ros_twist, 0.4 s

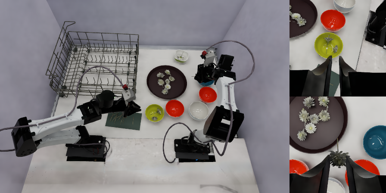R 361 -327 193, 66 36 -66, 43 -90 -5, 30. L 141 4 204, 29 -91 -28, -93 -35 16, 13. Camera -199 -21 976, 47 0 -88, 4 -100 2

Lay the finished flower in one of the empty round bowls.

right_twist: {linear: {x: 0.051, y: -0.085, z: -0.055}, angular: {x: -0.02, y: -0.01, z: -0.03}}
right_gripper: {position: 0.023}
left_twist: {linear: {x: -0.019, y: 0.041, z: -0.061}, angular: {x: 0.21, y: 0.12, z: 0.26}}
left_gripper: {position: 0.013}
